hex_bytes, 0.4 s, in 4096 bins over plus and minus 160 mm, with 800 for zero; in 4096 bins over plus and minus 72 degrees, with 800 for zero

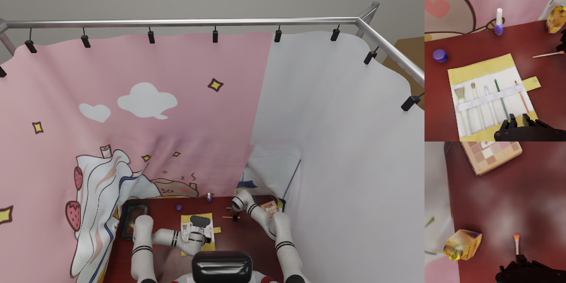R 132 1277 489, 0 99 16, -5 16 -99, 0. L -46 1235 347, 7 95 30, 98 0 -20, 17. Camera 1316, 0 77 64, 100 0 0

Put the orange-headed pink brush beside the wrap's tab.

80A8178B9801802806C2D800800800800800800B4B
